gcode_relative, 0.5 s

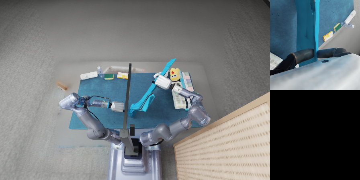R 363 -177 501, 33 40 -86, 41 76 51, 0, tips 15 98 113, 1 103 143, -5 80 82, -21 78 76, -36 78 70. L 230 110 279, 7 -11 -99, -9 -99 10, 52, tips -9 84 134, 3 131 153, 12 75 84, 26 81 77, 40 82 66. Camera -178 -50 1375, 49 3 -87, 3 -100 -2

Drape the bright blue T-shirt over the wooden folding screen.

T1 G91 G1 X27.0 Y-19.6 Z105.7 A11.1 B-8.1 C-18.0 S0.0
T2 G91 G1 X0.0 Y0.0 Z0.0 A0.0 B0.0 C0.0 S60.9
